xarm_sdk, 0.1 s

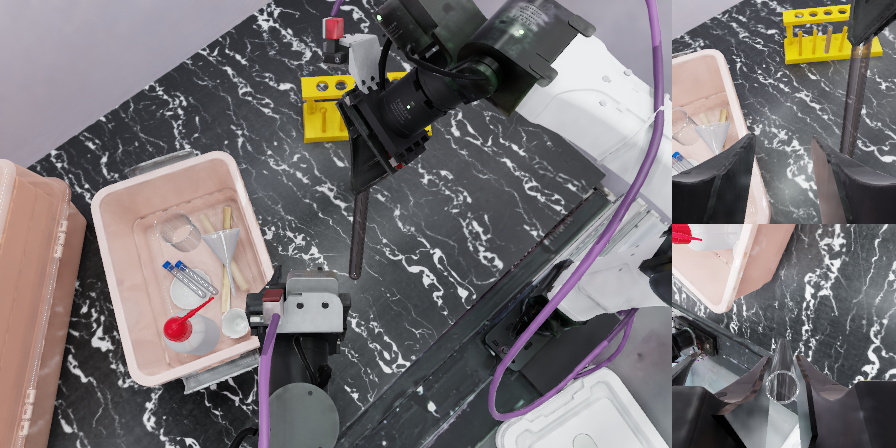R 301 -166 251, 31 56 -77, 13 -82 -55, 18. L 256 -33 257, 76 -62 -21, -64 -76 -6, 44. Camera 152 6 776, 23 -20 -95, -66 -76 1
right.set_servo_cartesian([301.2, -165.8, 250.9, -144.1, -18.9, -4.4])
right.set_gripper_position(166)
left.set_servo_cartesian([256.0, -33.3, 257.3, -162.8, -77.3, -56.9])
left.set_gripper_position(409)

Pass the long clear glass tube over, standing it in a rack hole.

right.set_servo_cartesian([327.3, -203.5, 253.2, -151.1, -25.9, -5.3])
right.set_gripper_position(0)
left.set_servo_cartesian([260.3, 4.4, 259.5, -176.0, -68.0, -47.2])
left.set_gripper_position(413)
